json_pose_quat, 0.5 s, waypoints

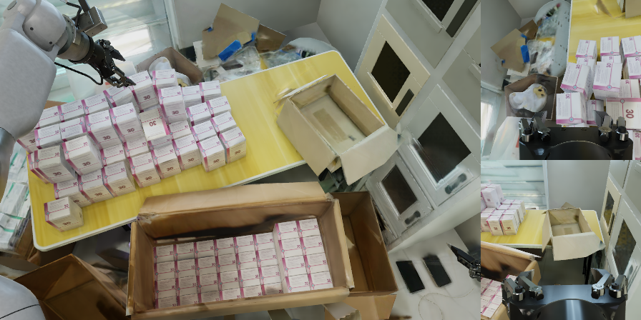R 303 -440 286, 76 34 -56, 40 -92 -2, 88. L 776 262 249, 38 -30 -88, -89 -38 -25, 72. Camera 119 8 997, 46 -2 -89, -5 -100 0
{"right": {"position": [0.303, -0.440, 0.286], "rotation": [0.103, -0.866, -0.174, -0.457], "gripper": 0.088}, "left": {"position": [0.776, 0.262, 0.249], "rotation": [0.015, 0.792, -0.557, 0.247], "gripper": 0.072}}

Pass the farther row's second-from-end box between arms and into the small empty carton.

{"left": {"position": [0.786, 0.266, 0.223], "rotation": [0.011, 0.792, -0.557, 0.251]}}
